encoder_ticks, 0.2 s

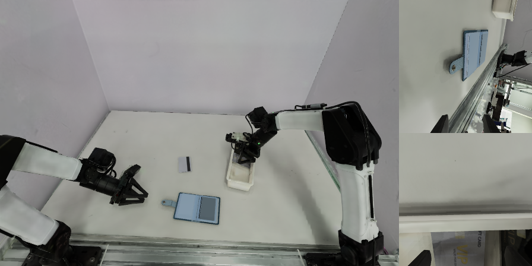R joints 24 123 88 -39 -19 -49, 407 -163 41, 12 40 -91, 97 -26 2, 70. L joints -12 85 25 -13 61 -20, 179 211 65, -6 -88 -47, -3 -47 88, 34. Camera -183 19 664, 76 0 -65, 2 -100 2
2318,3449,3054,1608,1836,1490,70,1911,3010,2328,1904,2739,1815,34

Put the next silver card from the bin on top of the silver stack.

2325,3472,3053,1617,1834,1492,70,1911,3010,2328,1904,2739,1815,34
